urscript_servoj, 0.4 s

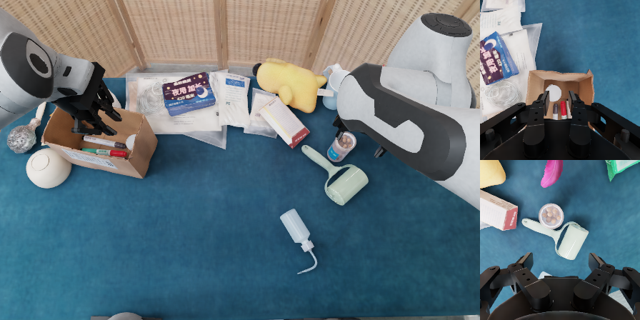R joints 9 -4 -14 -137 0 126 -23, 452 -286 190, -12 3 -99, -45 -89 3, 85. L joints -3 2 15 -131 -23 124 80, 488 293 193, -5 -32 -94, -99 16 -1, 30. Camera 147 -11 853, 36 0 -93, 3 -100 1
servoj([0.1601, -0.0658, -0.2414, -2.3901, 0.0046, 2.1998, -0.3982]) # right
rq_move(0) # right
servoj([-0.0525, 0.0327, 0.2691, -2.2853, -0.3935, 2.1593, 1.4019]) # left
rq_move(166) # left

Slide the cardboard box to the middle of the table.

servoj([0.1564, 0.1176, -0.2394, -2.2591, 0.0437, 2.2119, -0.7020]) # right
servoj([-0.0555, 0.0425, 0.2745, -2.2768, -0.3998, 2.1466, 1.4102]) # left
